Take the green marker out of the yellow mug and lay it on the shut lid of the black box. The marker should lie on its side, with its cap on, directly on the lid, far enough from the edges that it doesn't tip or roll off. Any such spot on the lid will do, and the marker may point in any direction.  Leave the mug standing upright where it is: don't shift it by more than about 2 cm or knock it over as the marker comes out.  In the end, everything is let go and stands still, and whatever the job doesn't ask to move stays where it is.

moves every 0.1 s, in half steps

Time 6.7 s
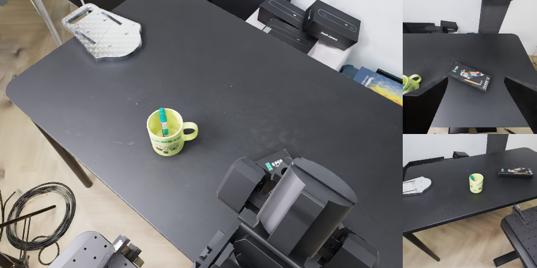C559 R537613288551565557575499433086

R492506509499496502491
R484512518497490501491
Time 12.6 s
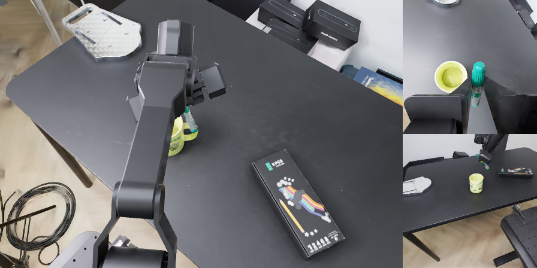C559 R489649356503584555594479527014

R599534424463488464490
R602536423464488467490
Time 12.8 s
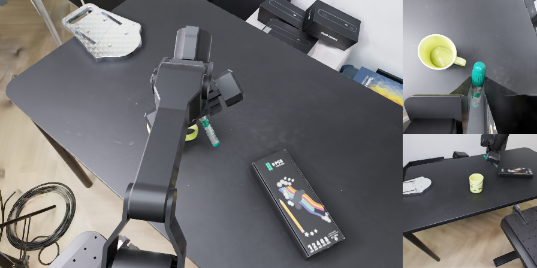C559 R501653347513590541588471537014

R599534424462486471490
R598536423459486471490
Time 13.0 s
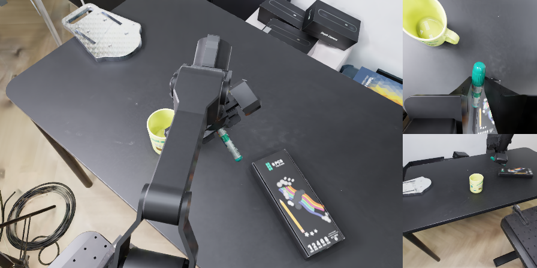C559 R511657339520593530583468545014

R599534424457486474490
R599534424455484478490
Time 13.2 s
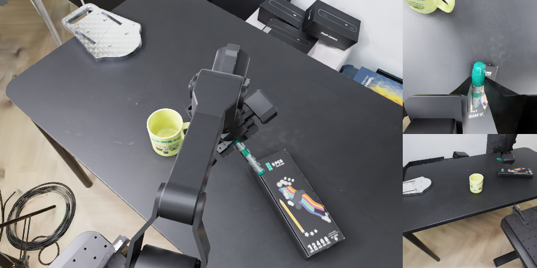C559 R521660331526595517578469554014

R598536426455484485490
R596540429455484488490
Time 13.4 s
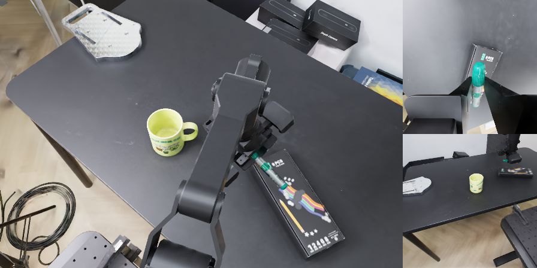C559 R531664323530595503573475563014

R587550442458486492490
R582558451461488494490
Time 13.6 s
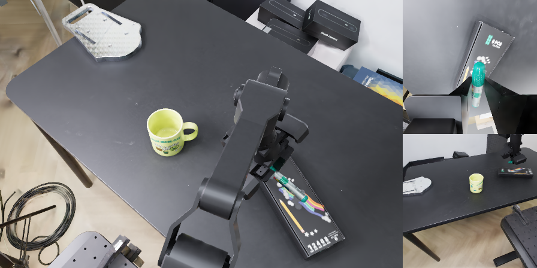C559 R539669317532594491569483570014

R561562473473490497490
R543564489484494499490
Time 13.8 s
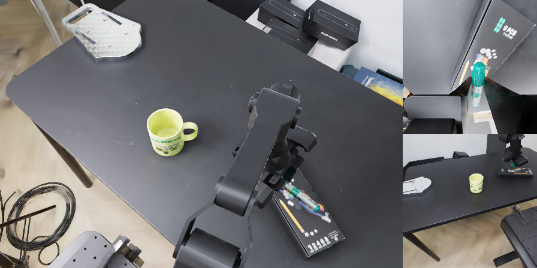C559 R545676314533593484567489573014

R521548501493496500490
R509532504
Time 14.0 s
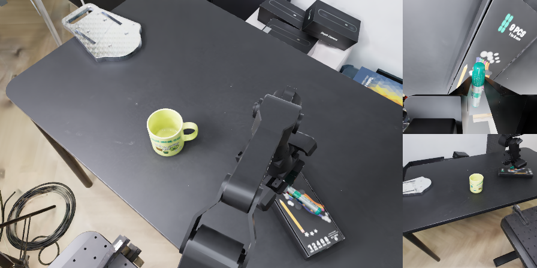C559 R546680314533593482566490574014

R502514504
R501506503
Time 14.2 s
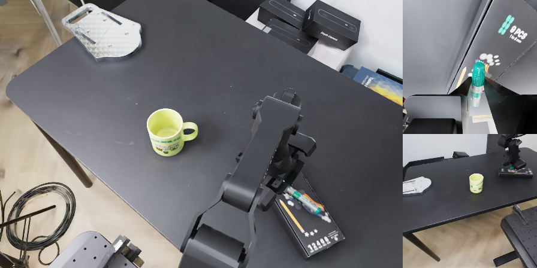C559 R547682314533593483566490574014

hold
hold
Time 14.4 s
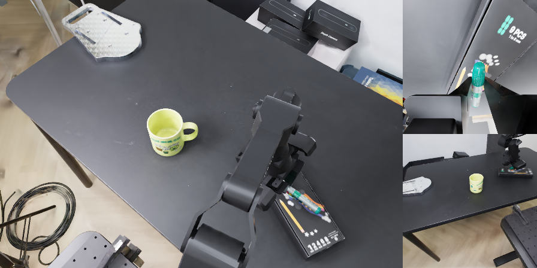C559 R547682315533593483566490574014

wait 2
R503504499
R503508499
R503508502
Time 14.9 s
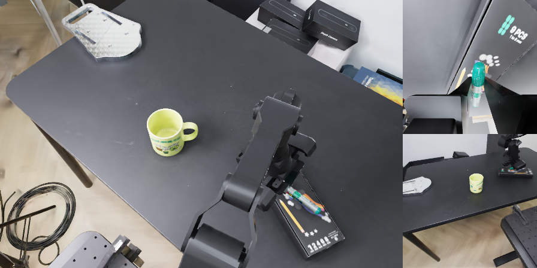C559 R547682315533593483566490574014

R502506501
R502506501502500501490
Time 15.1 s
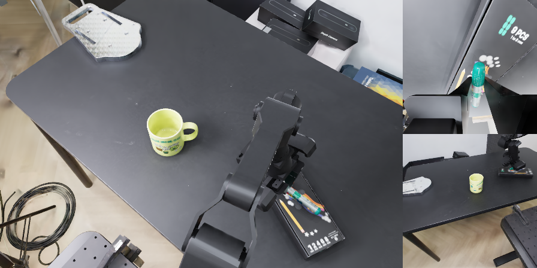C559 R547683315533593483566490574014

R502508501
R503510502
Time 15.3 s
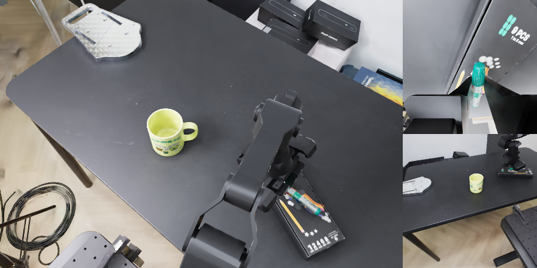C559 R547684315533593483566490574014

R503508502
R502506504
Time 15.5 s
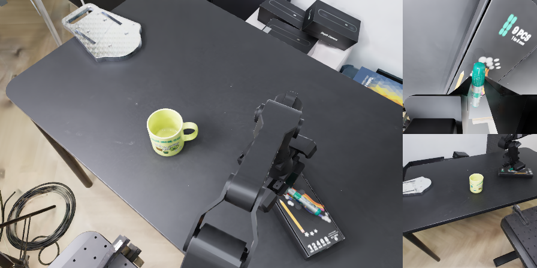C559 R548685315533593483566490574014

R502506504
R503508502
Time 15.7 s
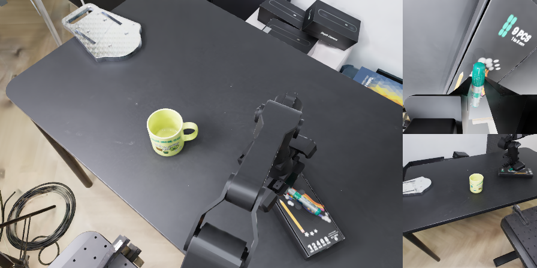C559 R548685315533593483566490574014

R503508502501500503490
R503508502
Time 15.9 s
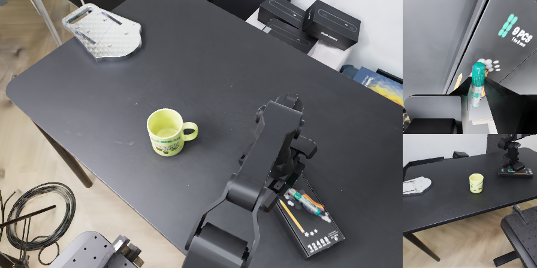C559 R548686315532593483566491574014

R501506503
R501506503
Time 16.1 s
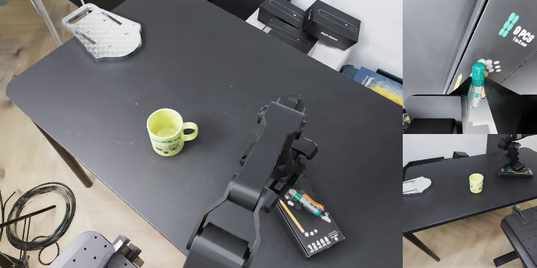C559 R549687315531593483566491574014

R501508503
R501508503
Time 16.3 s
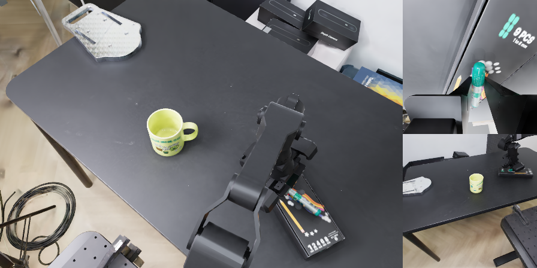C559 R549687316532593483566491574014

R502508501
R500510500
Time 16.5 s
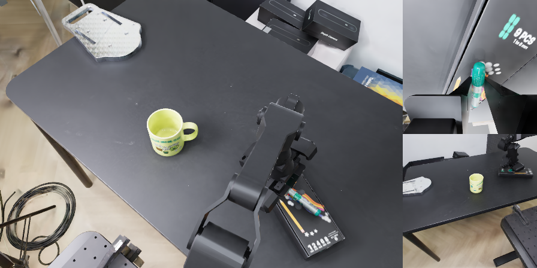C559 R549688316532593483566491574014

R500508500
R500500500
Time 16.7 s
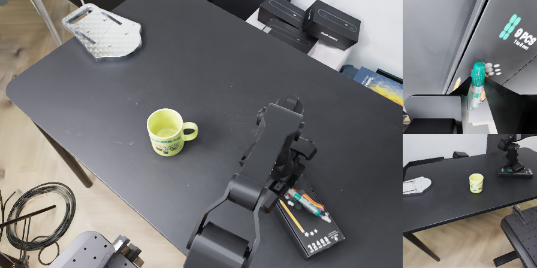C559 R549688316532593483566490574014

R500500500
hold
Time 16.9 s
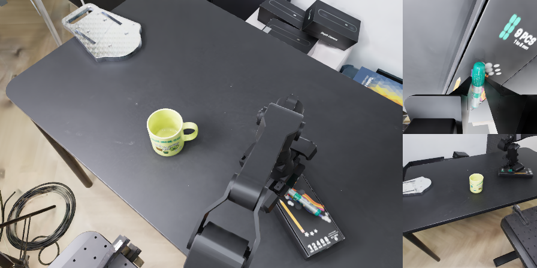C559 R549688316532593483566491574014

hold
R500500500500500500514
R500496500
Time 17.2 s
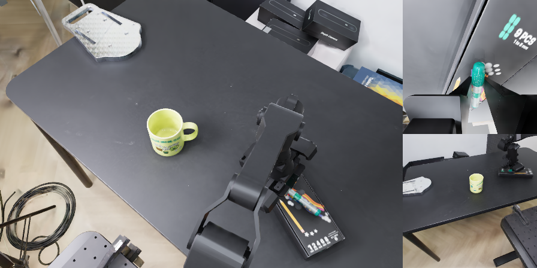C559 R549688316532593484566490574022

R500496500500500500506
R498498499500500500491
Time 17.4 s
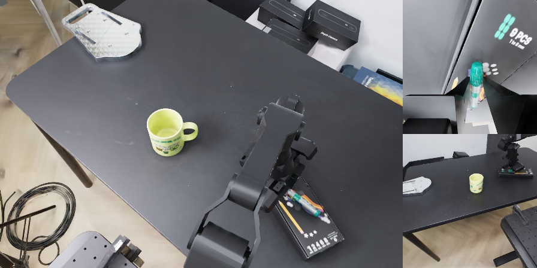C559 R549688316532593483566491574020

R499498502500500500511
R500496500500500500510
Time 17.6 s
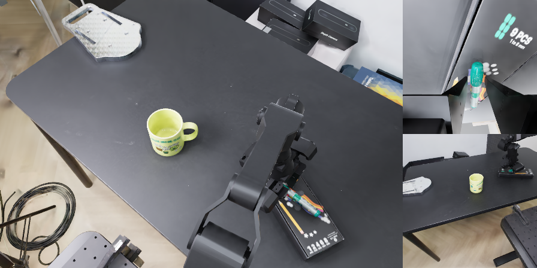C559 R549688316532593483566491574029

R499482502500500500512
R495472504501500498506
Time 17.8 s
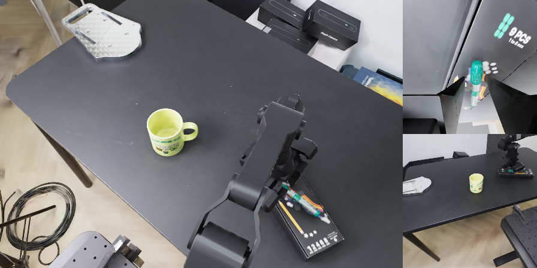C559 R549686316532593483566491574037

R484444499501500498511
R475424491500500500506
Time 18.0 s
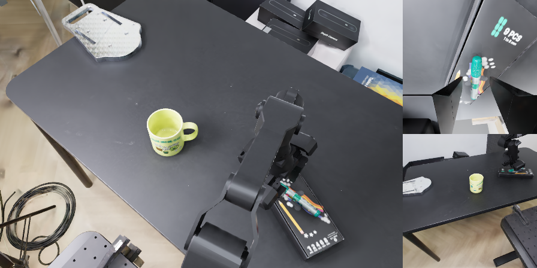C559 R547681316532593484566490575043

R473418487500500500511
R472426484500500500506
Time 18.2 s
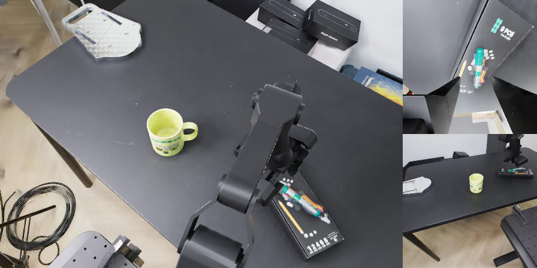C559 R544673314532593483566491575051

R482450488500500500512
R488468492500500500507
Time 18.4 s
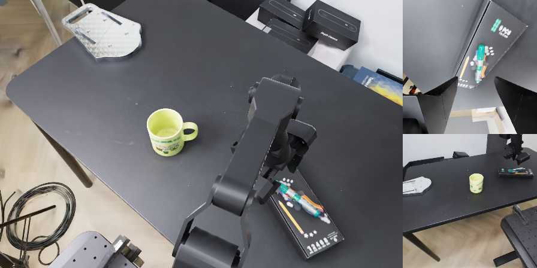C559 R543668314532593483566491575059

R495484497
R498494499
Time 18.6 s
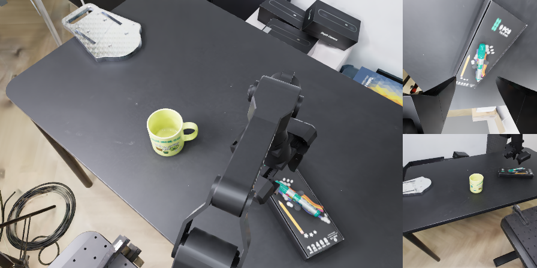C559 R542667313532593483566491575061

hold
hold
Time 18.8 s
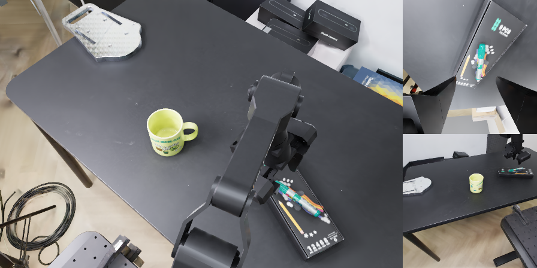C559 R542667313532593483566491575061

hold
hold
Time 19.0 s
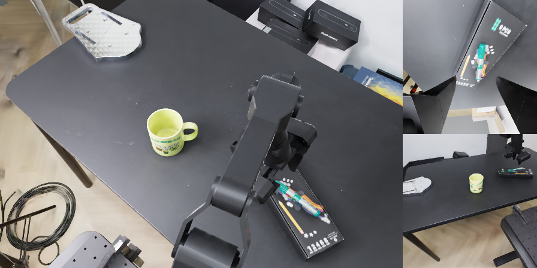C559 R542667313532593483566491575061

hold
hold
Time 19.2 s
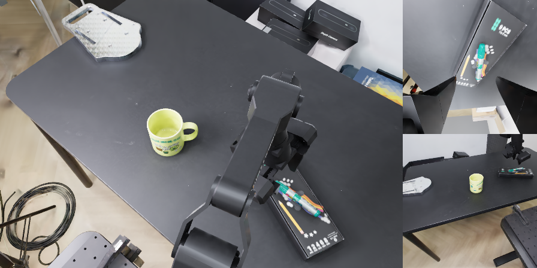C559 R542667313532593483566491575061

hold
hold
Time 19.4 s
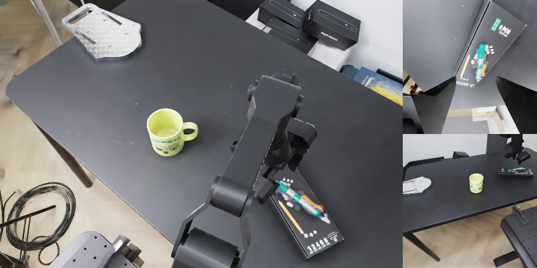C559 R542667313532593483566491575061

hold
hold
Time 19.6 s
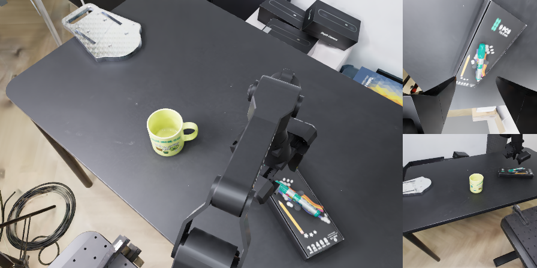C559 R542667313532593483566491575061

hold
hold
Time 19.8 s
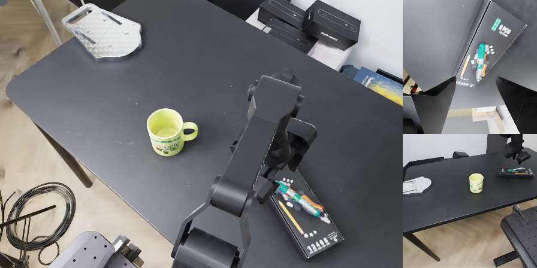C559 R542667313532593483566491575061

done
